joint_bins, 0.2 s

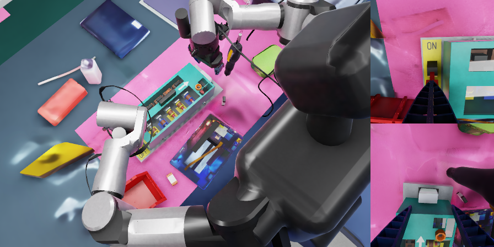R joints -58 -34 45 -81 -55 100 42, 396 -165 130, -6 -13 -99, -100 -6 7, 72. L joints -53 51 -58 -92 -120 -76 -138, 409 195 98, 13 -1 -99, -4 -100 1, 0. Camera 62 298 1150, 23 -24 -94, -73 -69 0

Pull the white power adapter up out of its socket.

130 131 128 145 128 119 132 180 127 133 120 120 128 133 121 0
